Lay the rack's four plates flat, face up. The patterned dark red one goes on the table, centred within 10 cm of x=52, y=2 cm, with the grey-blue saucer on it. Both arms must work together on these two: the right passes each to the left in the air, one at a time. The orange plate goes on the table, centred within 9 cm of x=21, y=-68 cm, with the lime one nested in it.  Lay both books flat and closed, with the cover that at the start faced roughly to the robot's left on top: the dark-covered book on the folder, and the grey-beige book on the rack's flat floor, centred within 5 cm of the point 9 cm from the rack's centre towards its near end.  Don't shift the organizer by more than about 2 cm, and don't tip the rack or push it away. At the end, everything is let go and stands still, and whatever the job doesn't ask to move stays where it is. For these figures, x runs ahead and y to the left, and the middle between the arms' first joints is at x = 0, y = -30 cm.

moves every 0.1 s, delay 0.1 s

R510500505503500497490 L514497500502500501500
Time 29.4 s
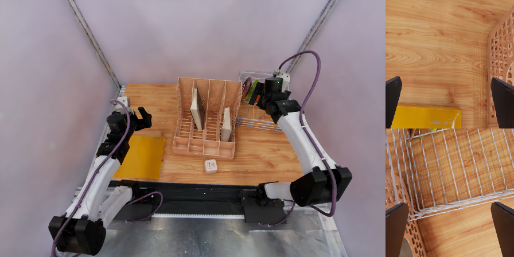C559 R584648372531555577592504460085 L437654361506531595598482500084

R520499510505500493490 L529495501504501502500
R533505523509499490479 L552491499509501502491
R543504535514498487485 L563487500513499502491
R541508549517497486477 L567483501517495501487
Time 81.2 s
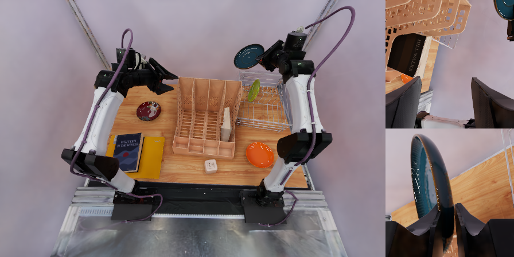C559 R569617407487538592569570481012 L480615374565549557547414520046

R426503450491484522490
R427502450492485521490
R430501451493485521490
R431500450494486521490
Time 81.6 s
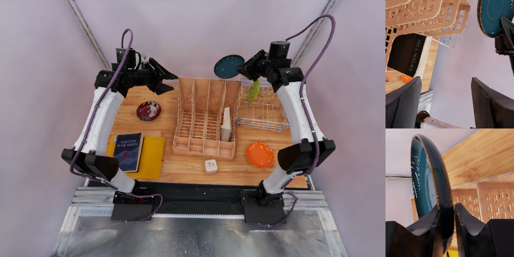C559 R547621394466543584559579483012 L480615374565549557547414520046

R433500449495486522490
R440498450495487521490
R447497453496488521490
R460493462497491518490
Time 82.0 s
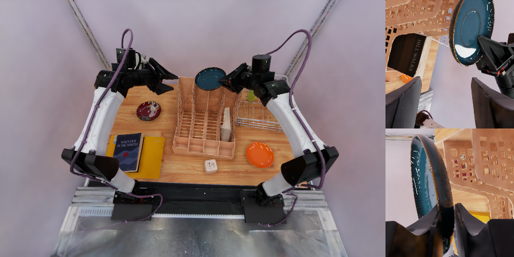C559 R527625380448542575548587485012 L480615374565549557547414520046

R470493469498493515490
R483491480499496511490
R492490487500498508490
R498491491500499505490
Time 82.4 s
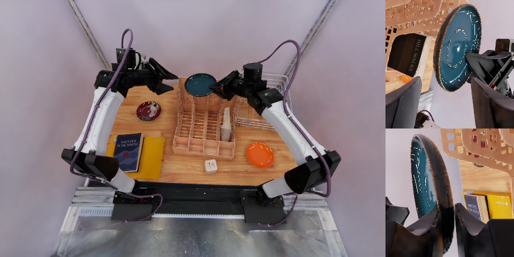C559 R519626374441538571540591485012 L480615374565549557547414520046

R500492492500499504490
R500494491500498503490
R500494491500498503490
R500495492
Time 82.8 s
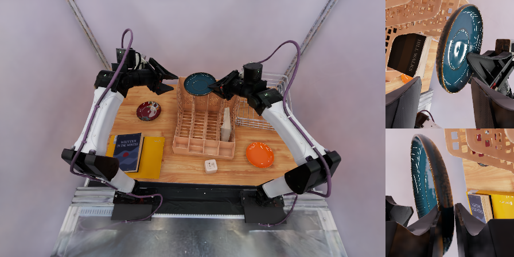C559 R519625374440537571538591485012 L480615374565549557547414520046

R501496494
R500499497
R500502500
R501504501
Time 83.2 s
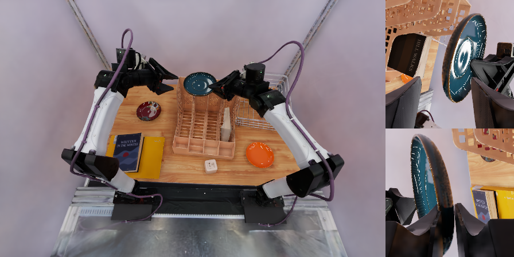C559 R519623372438535571536592486012 L480615374565549557547414520046

R501503502
R501503502
R501502502
R501503502
R501502502
R500502501
R500502501
R500502501
R500502501
R500502501
R500502501
R501502501
R500502501
R500502501
R500502501 L509503492496502497500
R500502501 L518507484493503493500
L530513477490504491500
R500502501 L539511474490505488500
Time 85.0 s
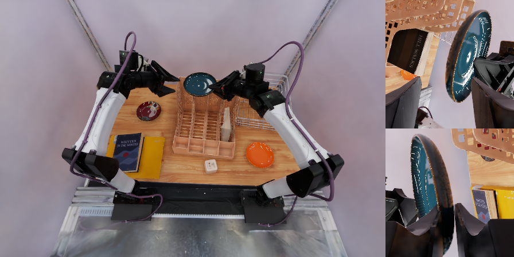C559 R519623372438535570536592486012 L484620371567553552546415527046

L538502485496503489500
L534497497500501491500
L524494507503500494500
L516495513504498496500
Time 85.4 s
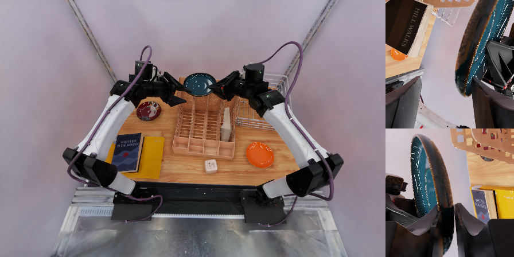C559 R519624372438535570537592486012 L495623365573551545541414531046

L509498514503498498500
L505501514502497499500
L503503512
L503502511
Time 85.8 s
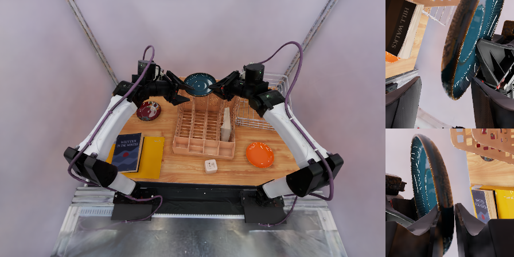C559 R519624372438535570537592486012 L497622366574549547539413530046

L503502510
L503502510
L502502509502499500460
L501500506501500500460
